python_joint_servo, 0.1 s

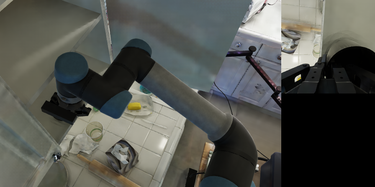R joints -191 -73 47 -79 -88 -97, 656 20 534, 26 -1 -97, 96 -6 26, 5. Camera 327 313 1263, 15 -50 -85, -96 -29 0
arm.servo_j([-3.332, -1.268, 0.824, -1.385, -1.533, -1.696])
arm.gripper.move(0.005)

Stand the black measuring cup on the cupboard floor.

arm.servo_j([-3.329, -1.256, 0.819, -1.396, -1.533, -1.698])
arm.gripper.move(0.000)
